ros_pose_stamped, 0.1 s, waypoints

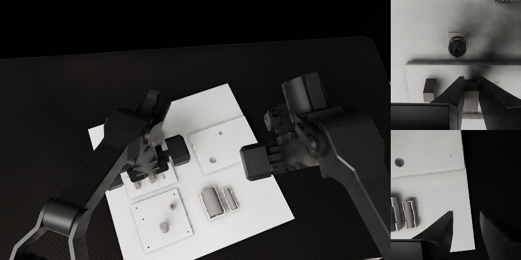R 372 -172 155, 25 6 -97, 20 -98 0, 24. L 388 104 35, 1 0 -100, 33 -95 0, 9. Camera 152 4 779, 42 -1 -91, -3 -100 0
right_pose: {position: {x: 0.3723, y: -0.1721, z: 0.1554}, orientation: {x: -0.986, y: -0.102, z: -0.128, w: 0.015}}
right_gripper: {position: 0.0235}
left_pose: {position: {x: 0.3882, y: 0.1041, z: 0.0349}, orientation: {x: -0.986, y: -0.165, z: -0.004, w: 0.001}}
left_gripper: {position: 0.0087}

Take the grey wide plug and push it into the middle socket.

right_pose: {position: {x: 0.3726, y: -0.1714, z: 0.1560}, orientation: {x: -0.987, y: -0.102, z: -0.126, w: 0.013}}
right_gripper: {position: 0.0246}
left_pose: {position: {x: 0.3866, y: 0.1050, z: 0.0334}, orientation: {x: -0.987, y: -0.162, z: -0.001, w: 0.000}}
left_gripper: {position: 0.0024}
